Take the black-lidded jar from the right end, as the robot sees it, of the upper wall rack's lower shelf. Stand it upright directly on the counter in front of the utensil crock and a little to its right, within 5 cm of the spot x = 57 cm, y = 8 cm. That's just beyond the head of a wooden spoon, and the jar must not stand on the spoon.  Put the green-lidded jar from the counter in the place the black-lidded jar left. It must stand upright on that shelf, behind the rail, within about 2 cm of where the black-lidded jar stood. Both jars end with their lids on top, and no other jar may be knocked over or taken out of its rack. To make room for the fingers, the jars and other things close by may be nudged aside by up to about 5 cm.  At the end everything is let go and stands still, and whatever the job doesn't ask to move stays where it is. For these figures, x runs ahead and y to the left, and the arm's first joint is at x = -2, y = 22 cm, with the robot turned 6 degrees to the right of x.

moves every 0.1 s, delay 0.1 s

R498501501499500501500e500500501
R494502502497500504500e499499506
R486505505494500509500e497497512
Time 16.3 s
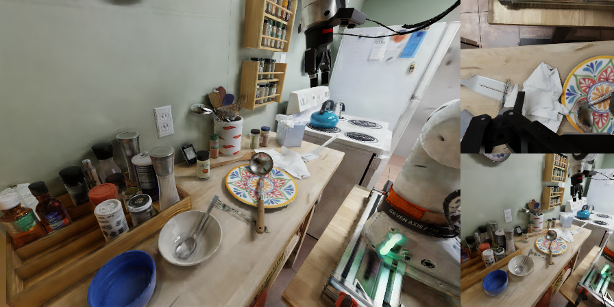C527 R580514401523596486429507430089e635444316

R476507510490500515500e495496521
R467509517487500521500e493494530
R460508525485501525500e489493539
R455507535485503529500e485493546
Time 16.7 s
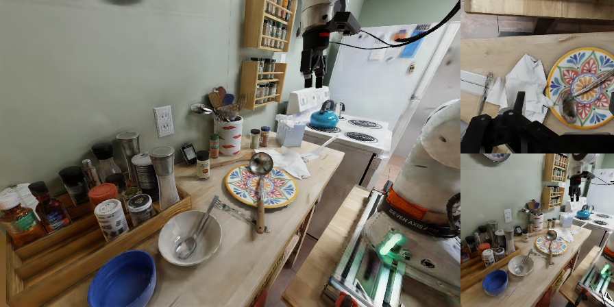C527 R574517403509597477429490430089e635443320

R452505547486505531500e480494551
R452504560489507533500e476496554
R456503574493510533500e471499555
R463502589497513533500e467501555
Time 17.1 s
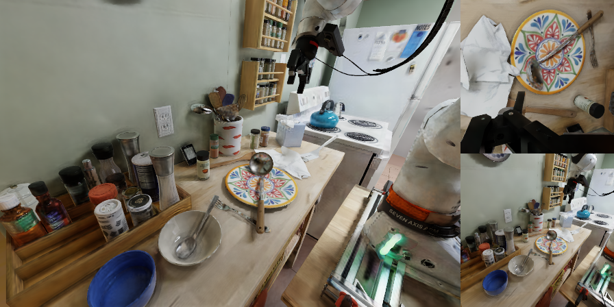C527 R561519415475590465434458438089e631442333

R473501603503516531500e463504554
R485500616509519528500e460507552
R499497626515522523500e457510548
R514493631521523519500e455512544
